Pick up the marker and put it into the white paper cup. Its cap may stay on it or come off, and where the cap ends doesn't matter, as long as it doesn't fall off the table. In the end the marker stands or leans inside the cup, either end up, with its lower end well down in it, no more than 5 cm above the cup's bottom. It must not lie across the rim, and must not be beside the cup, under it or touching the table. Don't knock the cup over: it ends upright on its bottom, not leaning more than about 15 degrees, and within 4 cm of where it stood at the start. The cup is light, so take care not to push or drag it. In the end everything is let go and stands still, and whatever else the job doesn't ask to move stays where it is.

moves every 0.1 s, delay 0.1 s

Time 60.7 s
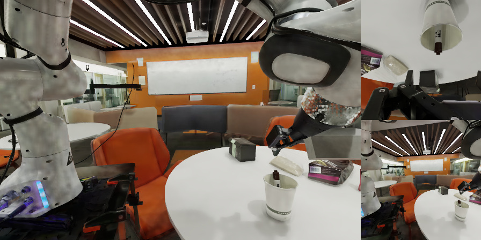C511 R566547362508577563401501512088e456442341

R494497501
R496496500
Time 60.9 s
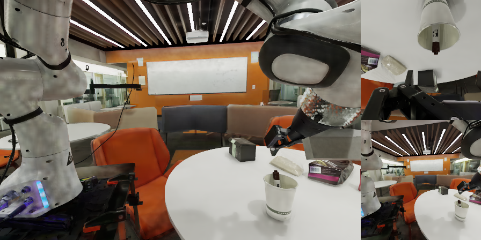C511 R565547362507577564401500511088e456442341

R497496499
R498497499
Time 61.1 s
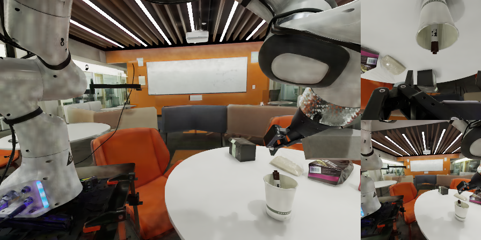C511 R565547362507577564401500511088e456442341

R498498500
hold
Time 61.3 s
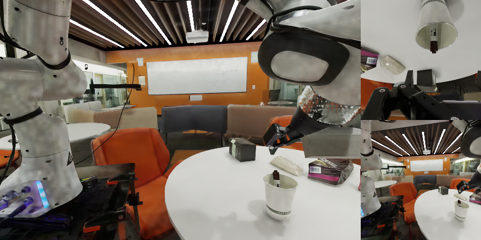C511 R564547362507577563401500511088e455441341

hold
hold
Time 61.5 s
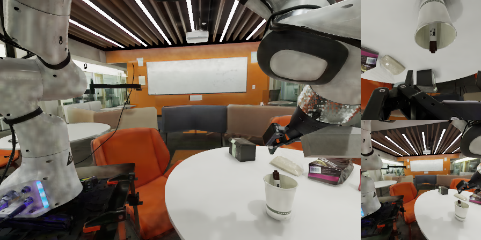C511 R564546362507577563401499511088e455441341

hold
hold
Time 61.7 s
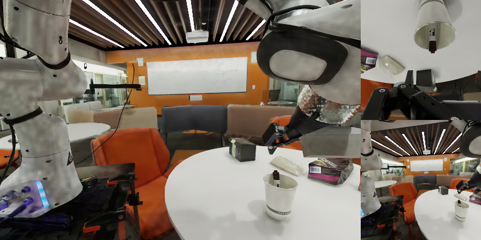C511 R564547362506577563401499511088e455441341

hold
hold
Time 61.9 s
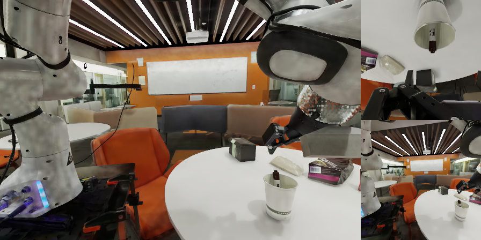C511 R564546362506577563401499511088e455441341

hold
hold
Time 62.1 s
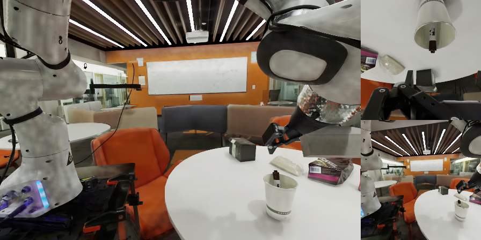C511 R564546362506577564401499511088e455441341

hold
R502501499
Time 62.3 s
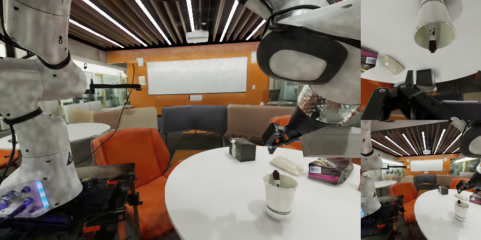C511 R564546362506577564401499511088e455441341

hold
hold
